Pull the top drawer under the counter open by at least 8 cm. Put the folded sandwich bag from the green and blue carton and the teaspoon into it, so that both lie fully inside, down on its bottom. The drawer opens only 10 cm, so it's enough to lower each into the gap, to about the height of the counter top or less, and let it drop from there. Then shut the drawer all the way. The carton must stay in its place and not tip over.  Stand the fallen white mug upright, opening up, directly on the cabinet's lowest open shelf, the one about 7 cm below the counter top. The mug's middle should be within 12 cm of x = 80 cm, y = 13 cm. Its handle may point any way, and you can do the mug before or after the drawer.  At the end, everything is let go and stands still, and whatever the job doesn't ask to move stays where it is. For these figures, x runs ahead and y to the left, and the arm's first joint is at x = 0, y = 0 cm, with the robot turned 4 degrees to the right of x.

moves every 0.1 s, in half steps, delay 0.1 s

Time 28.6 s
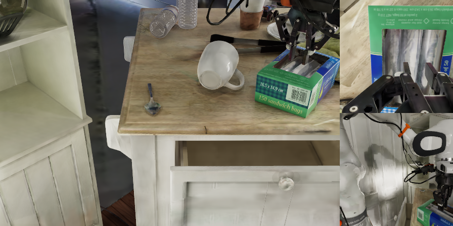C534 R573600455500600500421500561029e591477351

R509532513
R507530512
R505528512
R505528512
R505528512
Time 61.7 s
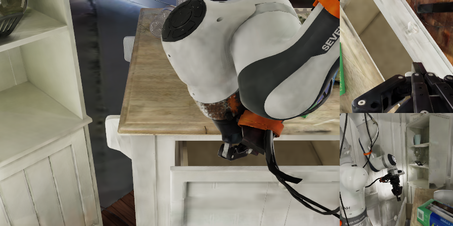C534 R539619395542585531444552435002e588477344

R468544472539534511500
R471550477537534510500
R476560483537534510500
R481568486537536510500
R486574490537536510500
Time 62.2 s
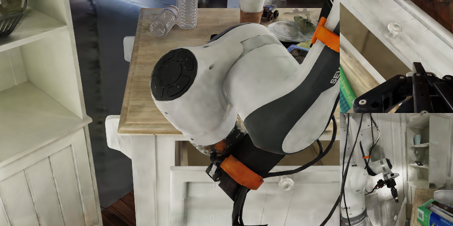C534 R536625392543580543429559461000e579477346

R490578491537536510500
R492574500535534508500
R493566510534532505500
R492548529525522501500
R491534547516512496500
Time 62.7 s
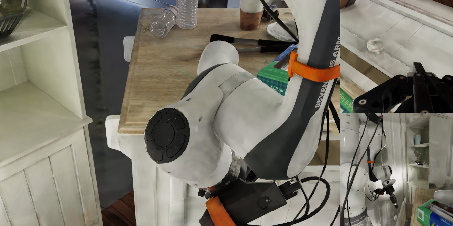C534 R536638391546573551417556494000e561482357

R492518564508506494500
R496508574506504493500
R497504584504502495500
R497502599504500495500
R498502603
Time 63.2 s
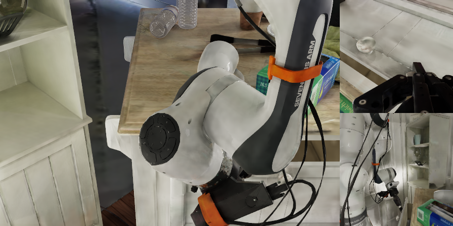C534 R536641401547571553417555500000e555486363

R497502599500500494500
R498500587498498493500
R497502563498498493500
R496502553498498493500
R496502545496496493500
